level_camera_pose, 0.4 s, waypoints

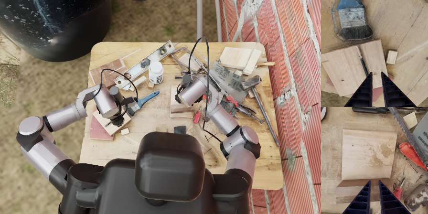R 146 1229 422, -1 97 25, 100 0 6, 17. L -191 1215 321, 10 100 1, 50 -4 -87, 19. Camera 1302, 1 95 30, 100 -1 0
R537807356499597525600500506017 L452804330510600501550496413019

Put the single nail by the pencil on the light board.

R551806329493597524597500526018 L461803308529596498510495401020
